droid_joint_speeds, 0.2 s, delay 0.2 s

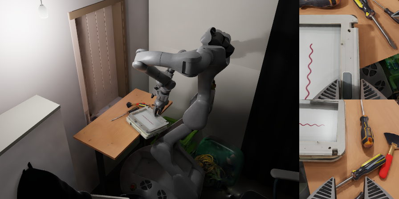R joints -105 -62 -7 -123 19 -41 33, 399 -217 93, 35 40 -84, 84 -53 9, 45. L joints -7 2 140 -116 -142 -13 48, 325 -71 67, 27 -15 -95, -53 -85 -2, 31. Camera -235 1462 1308, 31 -77 -56, -93 -37 0

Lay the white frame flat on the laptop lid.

[0.00, 0.00, 0.00, 0.00, 0.00, 0.00, 0.00, 0.62, -0.11, -0.20, 0.16, 0.02, -0.20, -0.15, -0.19, 1.00]
